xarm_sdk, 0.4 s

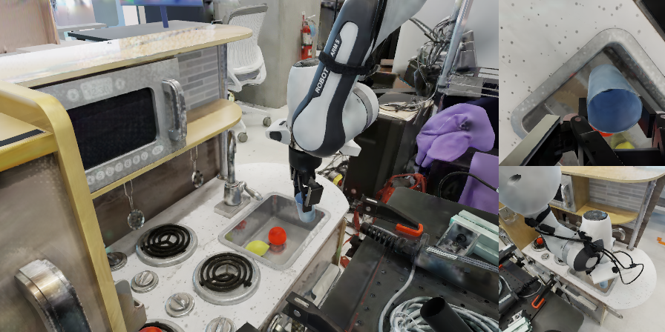R 541 -231 45, 1 -11 -99, -79 61 -7, 49. Camera 223 405 524, 53 -70 -48, -80 -61 0
arm.set_servo_cartesian([541.0, -230.9, 44.7, -175.8, -4.8, -128.1])
arm.set_gripper_position(475)

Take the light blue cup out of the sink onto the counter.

arm.set_servo_cartesian([543.5, -252.0, 71.7, -171.5, -23.9, -120.6])
arm.set_gripper_position(84)
